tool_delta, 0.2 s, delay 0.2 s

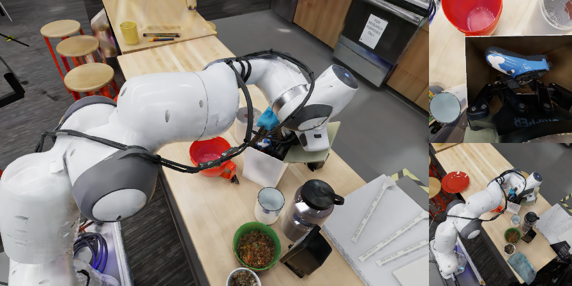R 190 616 500, -25 96 16, 54 1 84, 58. Camera 697, 0 75 66, 100 0 0

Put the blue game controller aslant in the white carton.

R500502498500500500460
